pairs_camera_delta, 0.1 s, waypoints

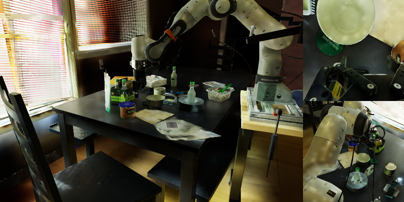R -69 -33 1327, 0 94 34, -36 32 -88, 88. Camera 478, 0 -95 -32

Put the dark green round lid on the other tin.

position x=+5 y=+0 z=+26 rotation rx=-1.1 ry=-1.6 rz=-0.4 grip=+1
